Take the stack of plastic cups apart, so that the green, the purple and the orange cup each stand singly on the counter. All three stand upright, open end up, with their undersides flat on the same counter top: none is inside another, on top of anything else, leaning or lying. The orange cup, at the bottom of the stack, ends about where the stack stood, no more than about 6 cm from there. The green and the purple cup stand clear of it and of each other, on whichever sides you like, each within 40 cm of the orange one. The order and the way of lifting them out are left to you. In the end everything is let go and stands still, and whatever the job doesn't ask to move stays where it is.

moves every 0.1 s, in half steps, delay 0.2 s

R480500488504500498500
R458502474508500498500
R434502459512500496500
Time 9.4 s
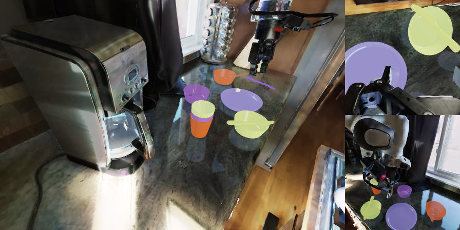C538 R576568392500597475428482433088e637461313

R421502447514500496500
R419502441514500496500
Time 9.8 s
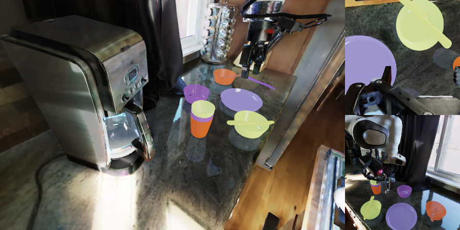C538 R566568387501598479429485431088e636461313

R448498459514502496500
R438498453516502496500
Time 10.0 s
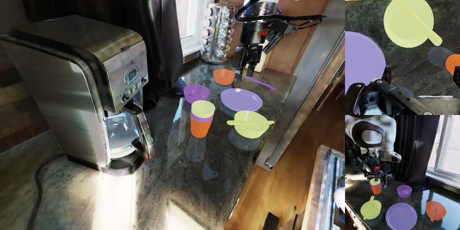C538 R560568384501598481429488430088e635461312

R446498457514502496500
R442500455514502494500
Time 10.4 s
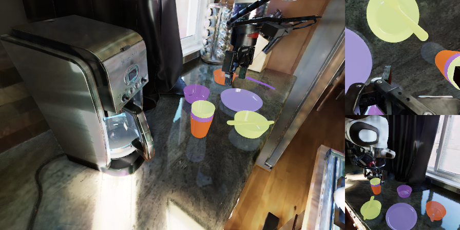C538 R551568377503599486429492430088e634461311

R442504463514502496500
R436506463514502496500
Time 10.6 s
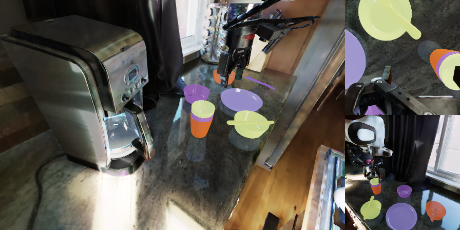C538 R546568374504599490429495429088e633461310

R432506467514502494500
R424506465514502494500
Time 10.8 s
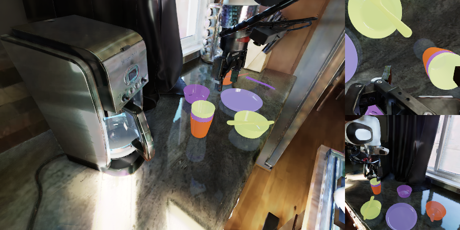C538 R542568370504600493430498429088e632461310

R436506471512502494500
R440508475512502496500
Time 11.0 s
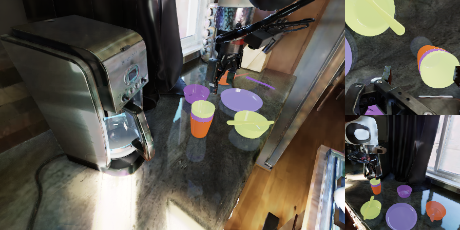C538 R537569367505600496430501429088e631461310

R448510481512502496500
R452508486510502496500
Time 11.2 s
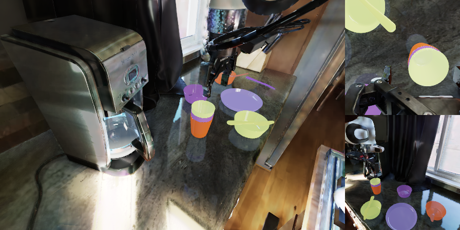C538 R532569364506600499430503429088e628461310

R458508486510502496500
R462506488508502496500
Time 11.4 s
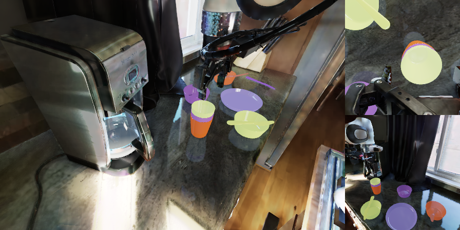C538 R529570362506600501430505429088e626462311

R468506492508502496500
R472506494508502498500
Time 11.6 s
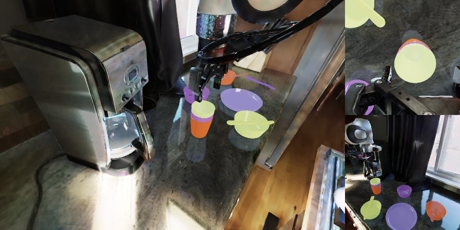C538 R526570360507600503430507429088e625462311

R476506496508502498500
R478506494508502498500
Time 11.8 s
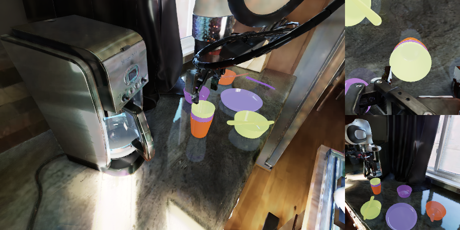C538 R524571359508600504430508429088e623462312

R478504494508502496500
R480504496506502498500
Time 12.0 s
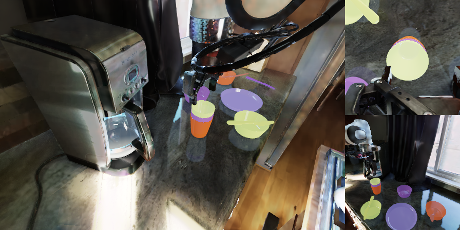C538 R523571359508600506430509429088e622463312

R486502498506502498500
R490502502
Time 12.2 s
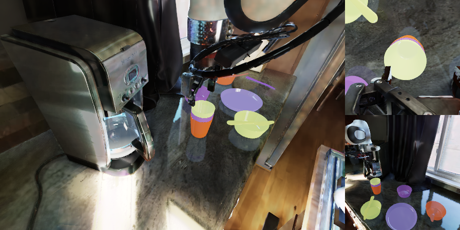C538 R522572358508599507430511429088e622463312

R494500502
R494500502
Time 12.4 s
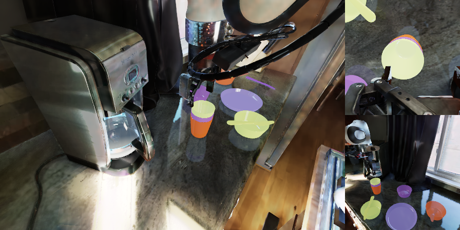C538 R521572358508599508430511429088e621463312

R494500502
R494500502
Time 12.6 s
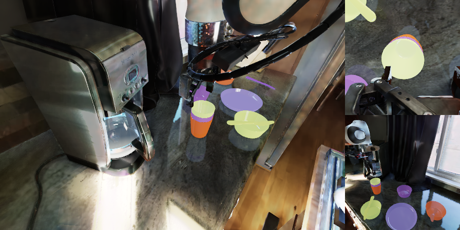C538 R521572358509599508430512429088e621463312

hold
hold
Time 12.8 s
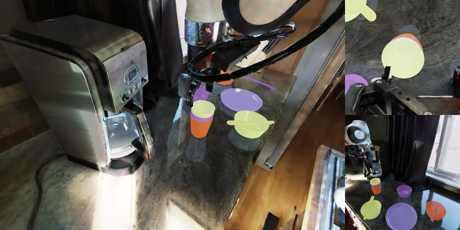C538 R521572358509599509430512430088e621463312

hold
hold
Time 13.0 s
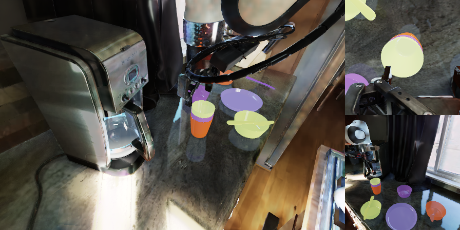C538 R520572358509599509430513430088e620463313

hold
hold
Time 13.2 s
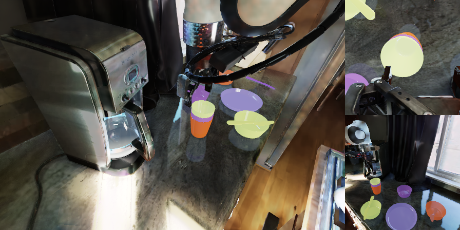C538 R520572358509599509430513430088e620463313

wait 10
R500518498498500500460
R496536498498500500460
R496552498500500500460
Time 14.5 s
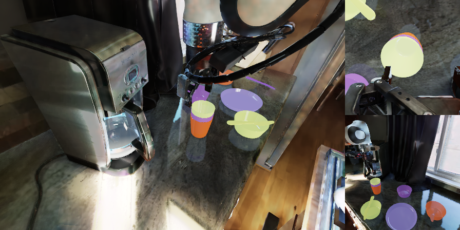C538 R520572358509599509430513430087e620463313

R496564500500500500461
R494564500500500502472
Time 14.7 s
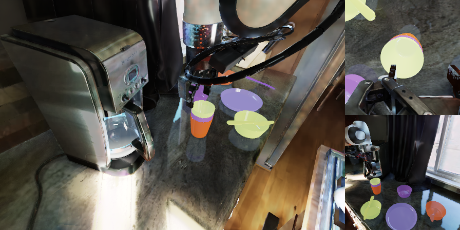C538 R520573358510599509430513430070e619463313

R494558500500500504482
R494544500500500504492
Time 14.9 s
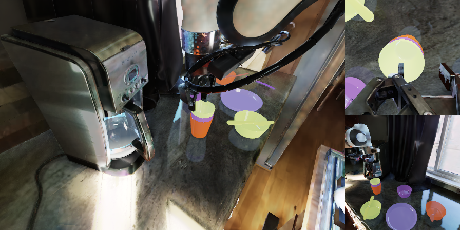C538 R520577358511599509430514430049e618464314

R494534500
R496522502502500504464
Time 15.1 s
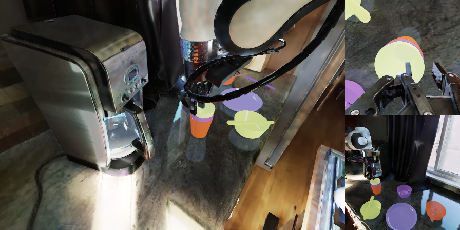C538 R520581358511599508430513430036e616464315

R496514502502500504464
R496510502502502504467
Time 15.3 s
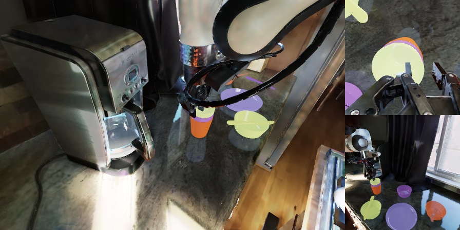C538 R520583358511599508430513430035e615465316

R496508500502502504477
R496508500502500504488
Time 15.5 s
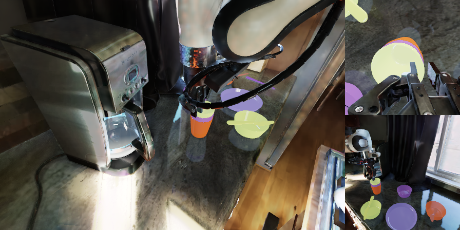C538 R520583358511599508430514430018e615465316

R496508500
R498508500
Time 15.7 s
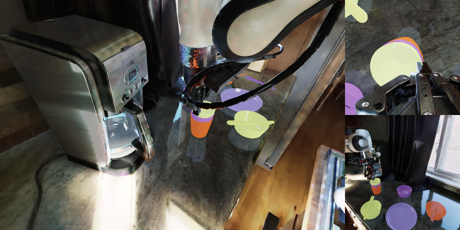C538 R520583358511599508430514430003e615465316

R500508500
R500506500
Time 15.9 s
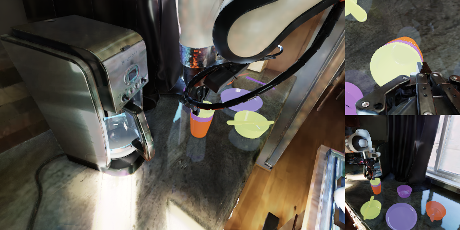C538 R520583358510599509430513430003e615465316

R502506500
R502506498
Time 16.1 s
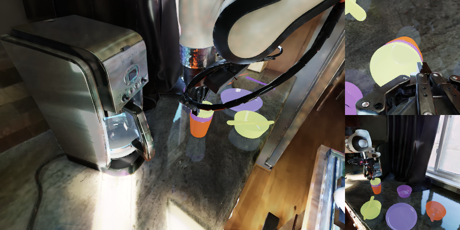C538 R519584358510599509430513430003e615465316

R504506498
R504496498
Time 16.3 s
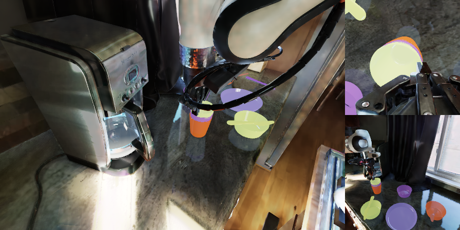C538 R519584358510599509430513430003e615465316

R504486498
R504464498
R504444498
R504414498
R506390498
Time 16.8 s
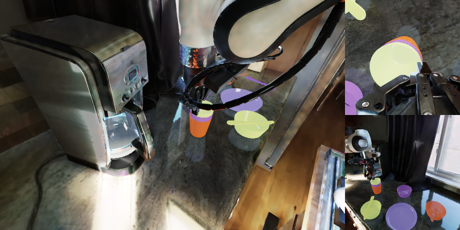C538 R519583358509599509430513430003e615465316

R510386490
R512392482
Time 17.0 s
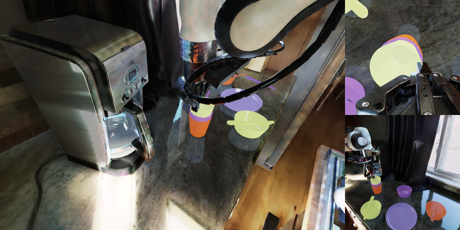C538 R519579359509599510429513430003e617464315

R514416474494498498498
R514436470492498498498
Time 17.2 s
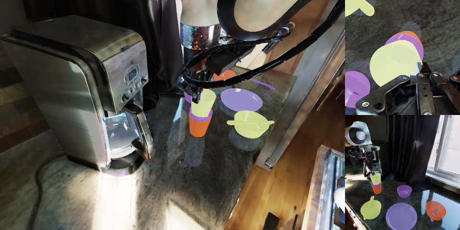C538 R519571359509599512429514431003e619463313

R512460474492498498498
R510474478492498498498
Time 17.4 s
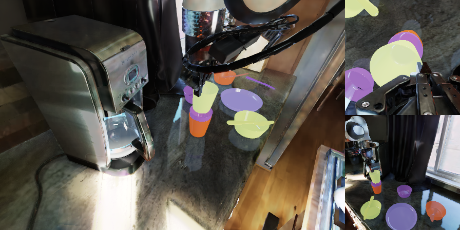C538 R519565359508599512429515431003e622463312

R508484482492498498498
R506486484492498498498
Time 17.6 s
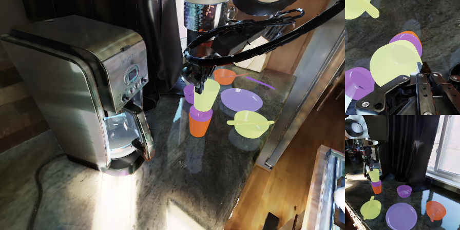C538 R520563358508599512429514431003e623462311

R506486484492498498498
R506486484492498498498
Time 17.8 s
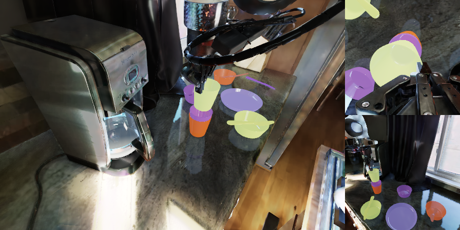C538 R520563358508599512429514431003e623462311

R506486488492496498498
R504488494
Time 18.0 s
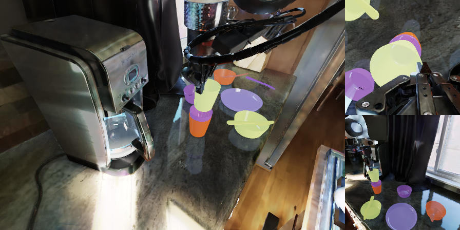C538 R520563357509599511429514431003e623462311

R502492498
R500496502
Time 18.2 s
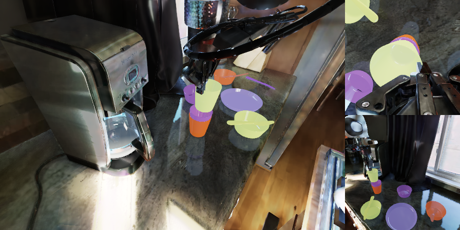C538 R520562356509599509429513431003e624462310

hold
R500502504
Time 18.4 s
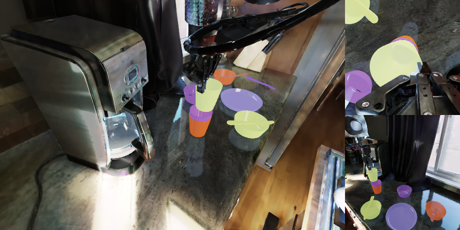C538 R520561355509599508430512430003e624462310

R500504504
R500504504
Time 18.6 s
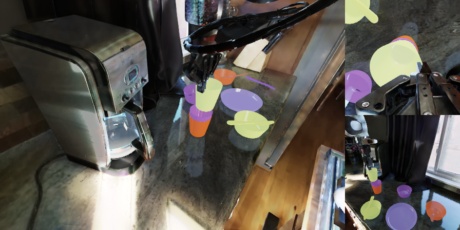C538 R520561355509599508430512430003e624462310

hold
hold
hold
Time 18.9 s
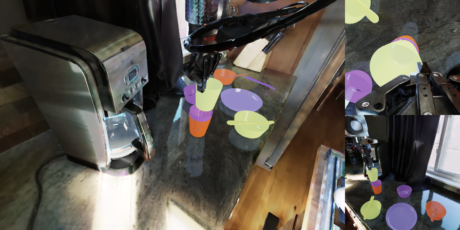C538 R521561356509599508430512430003e624462310

hold
hold
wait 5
